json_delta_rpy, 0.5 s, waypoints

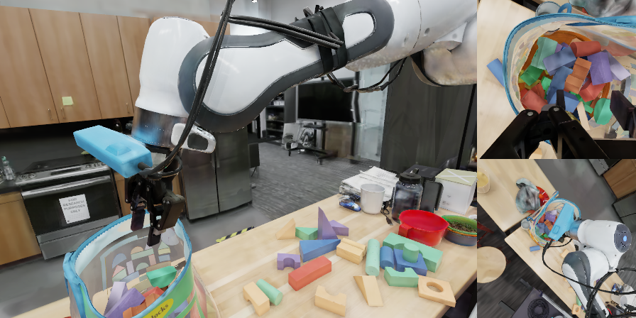R 452 574 359, 12 29 -95, 95 26 20, 52. Camera 59 635 585, 79 -55 -28, -59 -81 -7

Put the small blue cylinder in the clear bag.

{"arm": {"position": {"x": -73.1, "y": -31.2, "z": 2.2}, "rotation": {"roll": -5.5, "pitch": -1.4, "yaw": 6.9}}}
